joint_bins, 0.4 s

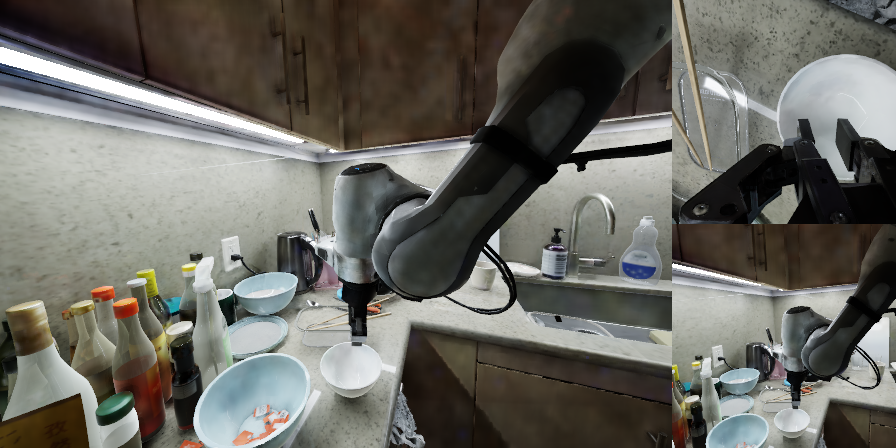R joints 14 15 0 -126 -25 151 -16, 592 121 271, 25 -15 -96, -74 61 -29, 24. Camera 261 405 571, 79 -59 -15, -60 -80 -5

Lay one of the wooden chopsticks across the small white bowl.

110 151 134 171 157 99 105 69
